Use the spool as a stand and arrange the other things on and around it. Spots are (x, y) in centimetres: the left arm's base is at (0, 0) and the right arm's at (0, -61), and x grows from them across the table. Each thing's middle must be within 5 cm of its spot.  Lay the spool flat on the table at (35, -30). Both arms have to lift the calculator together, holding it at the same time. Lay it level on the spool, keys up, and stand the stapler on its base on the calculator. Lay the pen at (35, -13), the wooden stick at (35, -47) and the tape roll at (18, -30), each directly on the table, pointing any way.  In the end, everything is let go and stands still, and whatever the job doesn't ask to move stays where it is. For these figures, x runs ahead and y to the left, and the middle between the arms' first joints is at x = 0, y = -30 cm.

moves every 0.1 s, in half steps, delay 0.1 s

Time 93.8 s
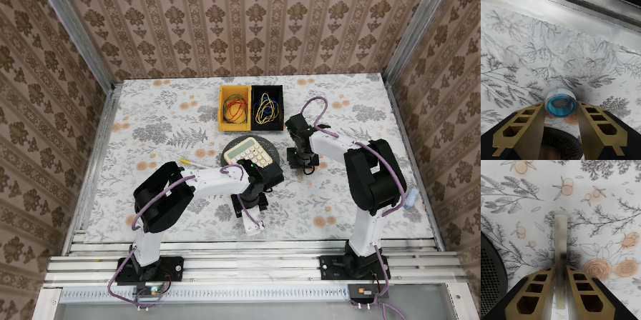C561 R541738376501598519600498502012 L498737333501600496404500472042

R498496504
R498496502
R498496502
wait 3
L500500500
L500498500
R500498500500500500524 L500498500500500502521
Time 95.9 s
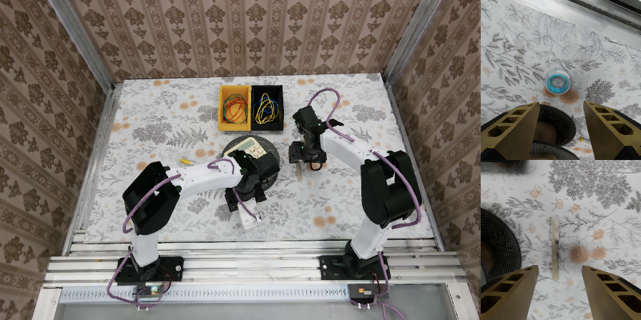C561 R547724374500597526600500500057 L492727337504600500407504464062

R680500394498532500500 L342460536517446485500
R666498399504536502500 L366466541519450483500
R658494408508538501500 L382468542521454481500
R656494410510544501500 L414474534519466483500
R655496412510546499500 L439480522515476487500
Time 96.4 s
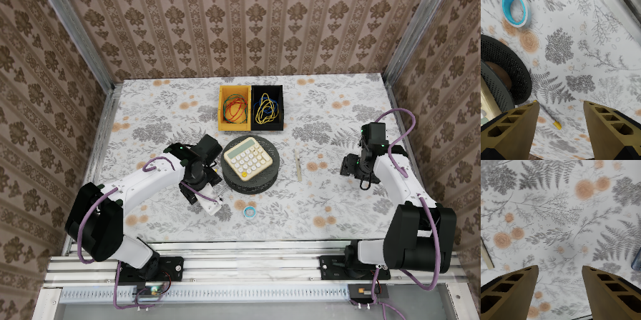C561 R587720357512595529595498468057 L461720345509599510426513434062

R653496418510548499500 L475486510511490489500
R652494426512550497500 L492490503509498491500
R629506446510540497500 L500490500507500491500
R610514465510532497500 L502490500507500491500
R563532490506516502500 L502490500507500491500
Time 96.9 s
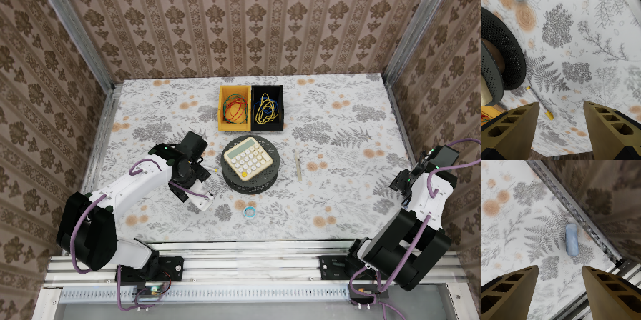C561 R620718340527593524574496433057 L455719347509599514431517429062

R530540504506506504500 L502490500507500491500
R511526513508500501500 L502490500506500494500
R501518510508498501500 L504494500
R496516502506498504500 L504500498
R492516501504498506500
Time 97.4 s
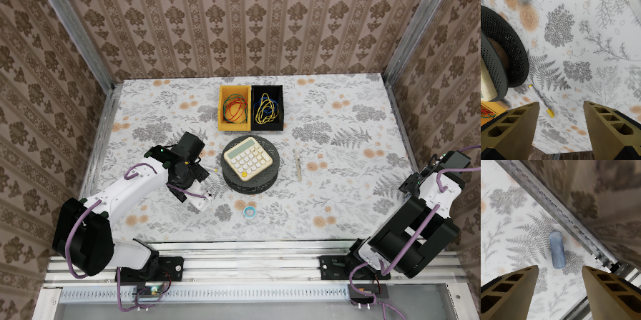C561 R627722340529593523570496429057 L455718347512598517432520430062

R490518499504498506500
R490518499504500506500
R492514499504500506500
R496506500
hold
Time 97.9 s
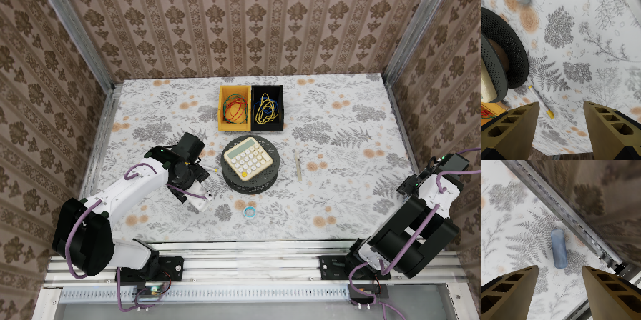C561 R626724339526593524571498429057 L455718347512598517432521430062

hold
hold
hold
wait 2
R513516511502488496500
R526530526505474492500
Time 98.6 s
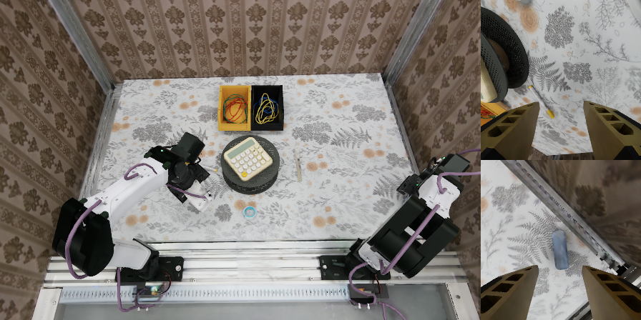C561 R626724340526593526571499430057 L455718347512598517432521430062

R530552534505476492500
R531564538506482494500
R516554529502488498500
R507542518500492500500
R503518512
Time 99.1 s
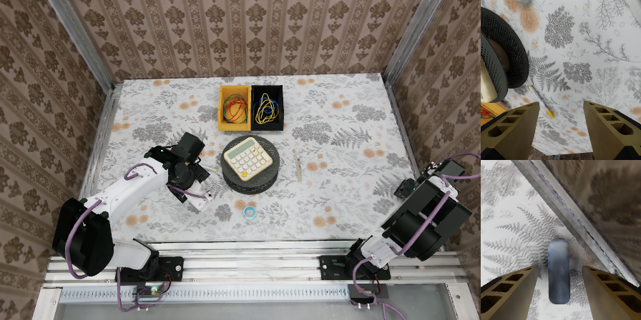C561 R629736343523594527578499437057 L455718347512598517432521430062

R501506508
R501502508
R500502506
R498502506
R496502504
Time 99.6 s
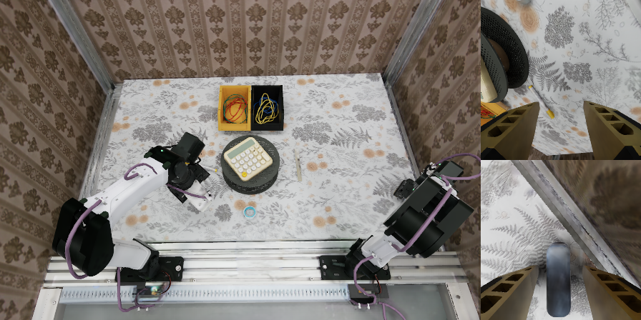C561 R630737343523593528578499438057 L455718347512598517432521430062

R496502504
hold
hold
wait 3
R500498502500500500460
R500500502500500500460
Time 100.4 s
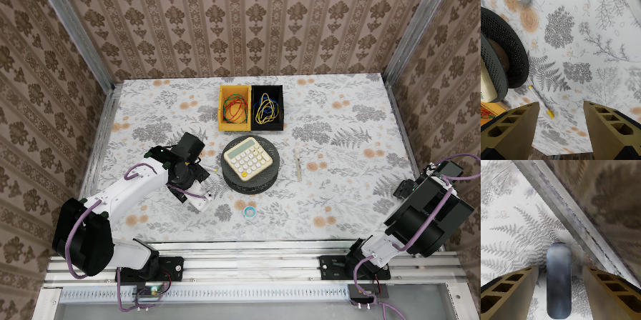C561 R629738343523593528578499438048 L455718347512598517432521430062

R500500500500500500470
R500500500500500500483
R500500500500500500483
R502500500500500500483
hold
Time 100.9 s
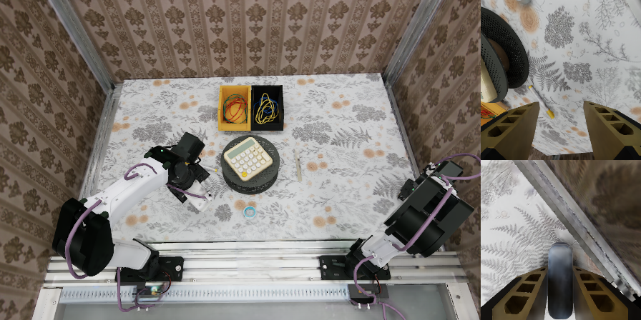C561 R629738343523593528579499438025 L455718347512598517432521430062

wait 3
R494478494496500504490
R485458487493500509490
R464424494494492506490
R446392505500486500490
R397394523506470496490
R359416527506458498490
R329446525502452500490
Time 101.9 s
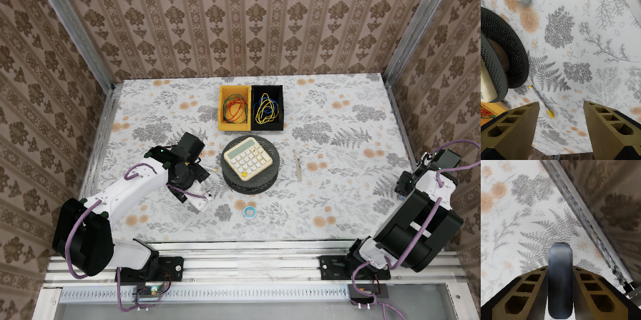C561 R619725347519593531586499449025 L455718347512598517432521430062

R325466517500452502490
R325476513498454502490
R331474515500454500490
R335470519502454498490
R339462524506454496490
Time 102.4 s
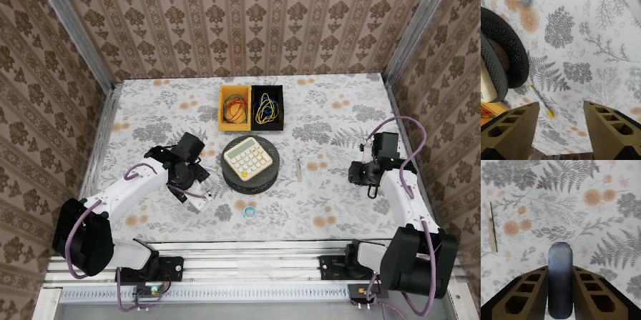C561 R579718356500592539600502494025 L455718347512598517432521430062

R342452534510452495490
R341450544510452495490
R341452544510450495490
R339454545510450495490
R340452542510448497490
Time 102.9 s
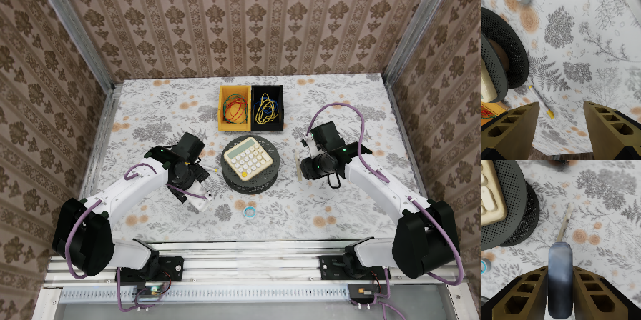C561 R542714361484592535592502539025 L455718347512598517432521430062

R338452543512446497490
R339450549514448499490
R337448551516450503490
R369468545514462505490
R398490535512470505490
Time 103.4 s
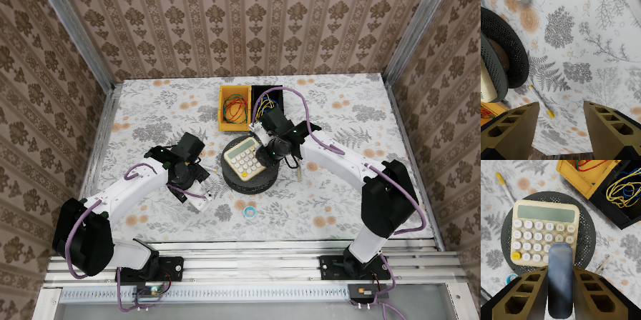C561 R507708370471590533572498569025 L455718347512598517432521430062

R447518519506484502490
R475528514504492502490
R491524509504496504490
R496522502504498502490
R500518500
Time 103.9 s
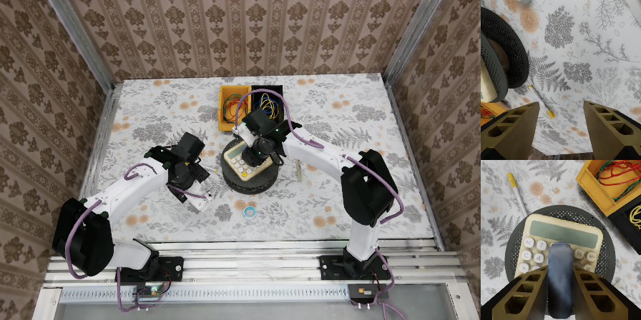C561 R499714372469590530565497576025 L455718347512598517432521430062

R498506504
R496500506
R498500504
R498500504
hold
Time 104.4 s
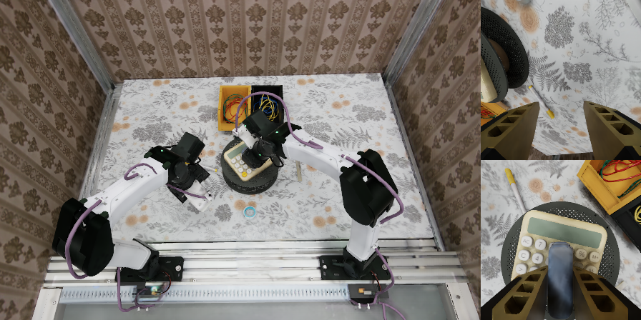C561 R499716372469590530565497576025 L455718347512598517432521430062

hold
hold
hold
hold
hold
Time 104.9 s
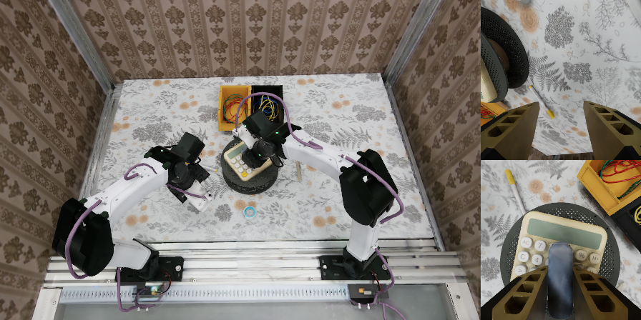C561 R499716372468590531565497576025 L455718347512598517432521430062

R502500500500500500524
R502500500500500500524
R502500500500500500518
hold
hold
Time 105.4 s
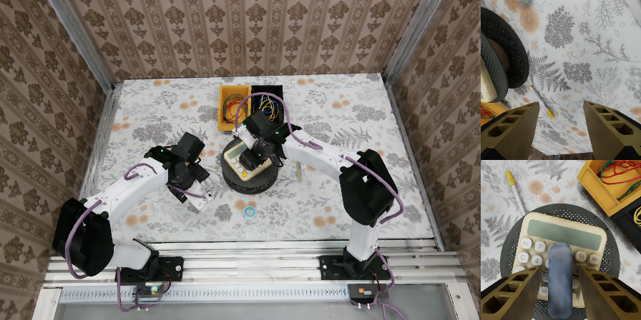C561 R498716373468590531565497576047 L455718347512598517432521430062

hold
R508482493
R515464487
R534432476500502500500
R552402467502506502500
R592398470510516507500
R623416474515526509500
R651452482515536509500
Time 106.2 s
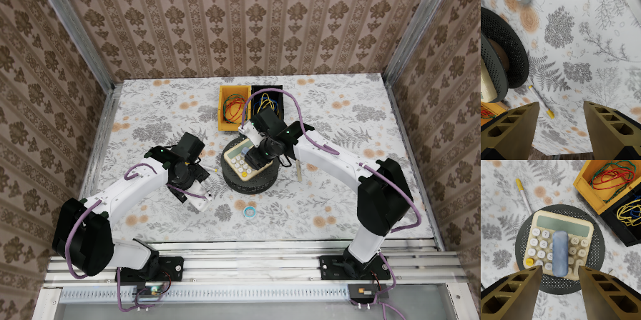C561 R505705368467588534567496575047 L455718347512598517432521430062

R652470492515540509500
R632474501517538511500
R617468506521536513500
R585466511521528511500
R561468510519520509500
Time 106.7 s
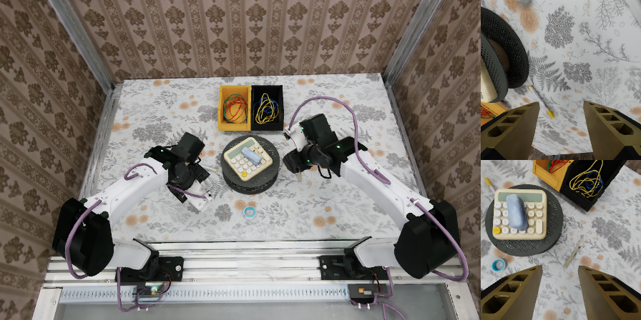C561 R534702365473584547582495557047 L455718347512598517432521430062

R531474510512512507500
R515480509508506505500
R507482508508504505500
R504482506508502505500
R504482506508504503500
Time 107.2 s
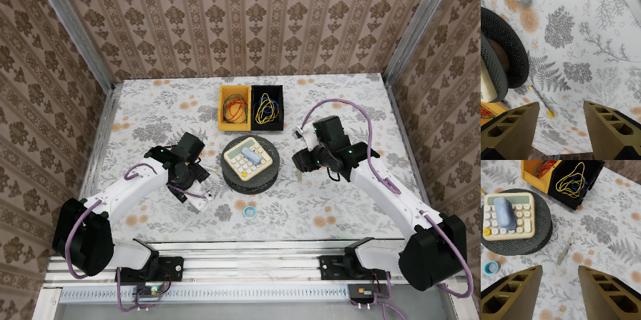C561 R539701365474582552585494552047 L455718347512598517432521430062

R504480506508504503500
R502480506506502504500
R502486504
R500492504
R498494502
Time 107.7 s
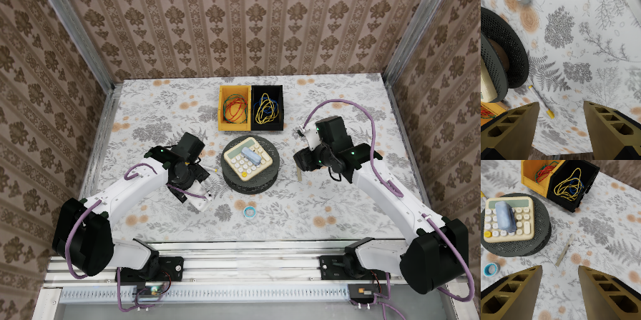C561 R540699366474580554586494551047 L455718347512598517432521430062

R498494502
R498494502
R498494502
R498494502
R498494502
R498494502
R498496502
R498496502
R498496502
R498496502
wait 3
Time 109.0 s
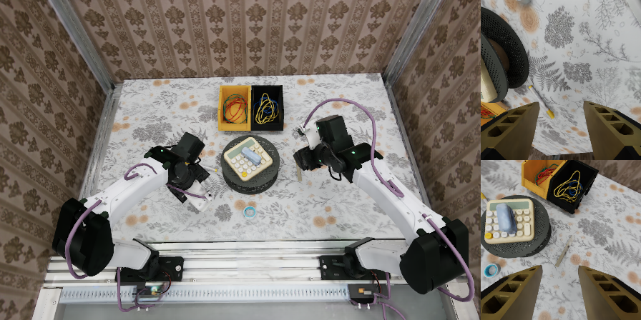C561 R540698366473579555586494551047 L455718347512598517432521430062

hold
hold
hold
hold
hold
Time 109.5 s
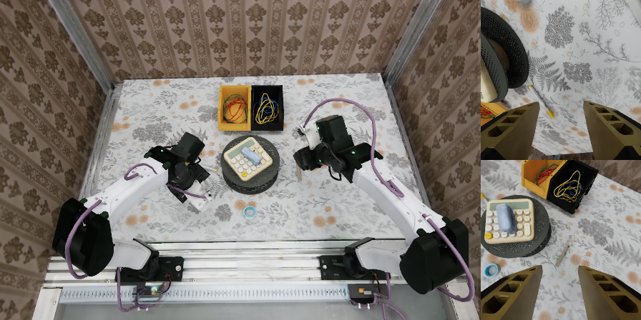C561 R540698366473579555586494551047 L455718347512598517432521430062

hold
hold
hold
hold
hold
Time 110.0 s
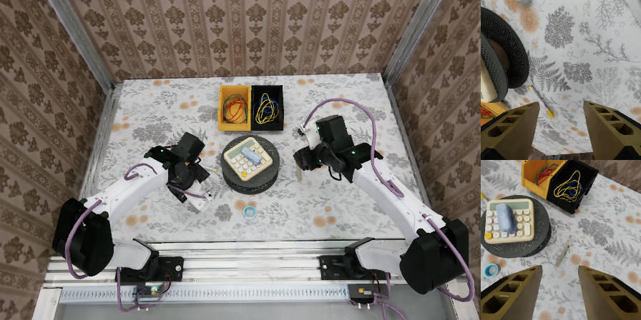C561 R540698366473579555586494551047 L455718347512598517432521430062

done
